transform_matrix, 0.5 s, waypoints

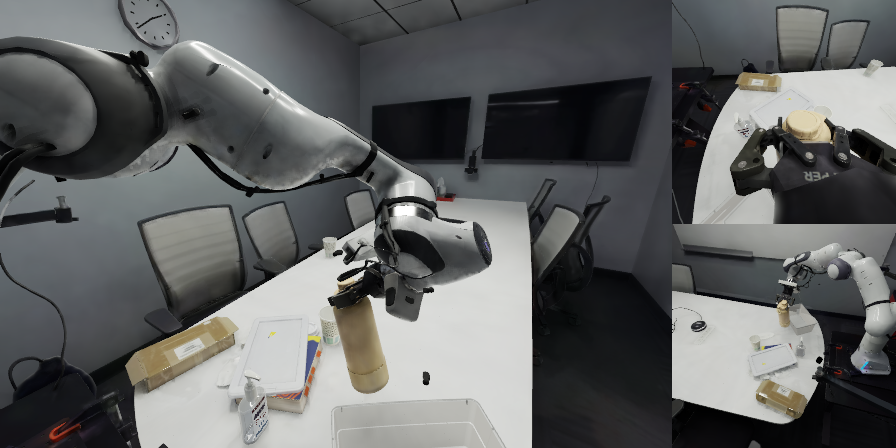R 583 -234 322, 12 82 -56, 99 -13 3, 70. Camera 99 -537 662, 81 52 -28, 54 -84 -2
matrix: 0.051 0.991 0.123 0.583 0.563 -0.130 0.816 -0.234 0.825 0.028 -0.564 0.322; gripper: 0.070

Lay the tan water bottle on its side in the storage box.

matrix: -0.075 0.996 -0.049 0.523 0.815 0.090 0.573 -0.286 0.575 0.004 -0.818 0.369; gripper: 0.030
